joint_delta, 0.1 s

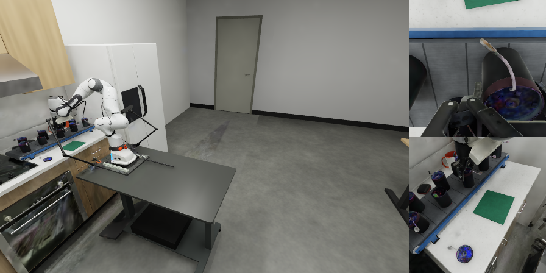R joints 121 -30 -113 -120 -46 140 36, 627 61 297, 26 1 -97, -1 100 1, 62. Camera -1264 1089 1081, 33 -83 -45, -93 -37 0

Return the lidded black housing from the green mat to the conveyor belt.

R522494485515491488508460
